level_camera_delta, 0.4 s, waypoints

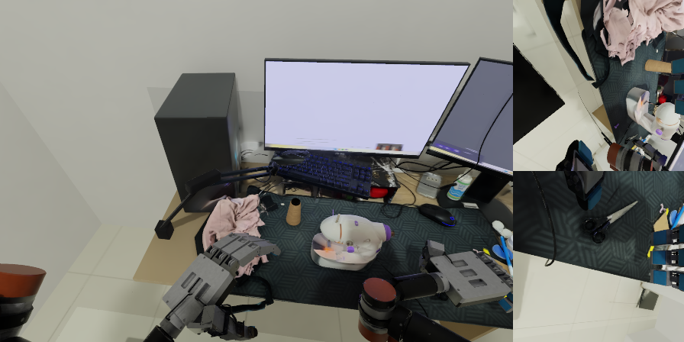R 518 678 295, 11 99 -3, -90 11 41, 101, tips -101 -45 146, -138 -166 143, -109 -182 141, -82 -201 138. L -22 589 216, 42 91 0, 10 -5 99, 145, tips -105 36 147, -158 206 126, -127 222 126, -95 235 127. Base. Camera 743, -1 66 75, 100 1 0

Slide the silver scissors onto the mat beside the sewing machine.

R497511498500501500474t500494498i514519502m513519501r512520501 L500500500500500500499t500500500m500500500r500500500 B500500500
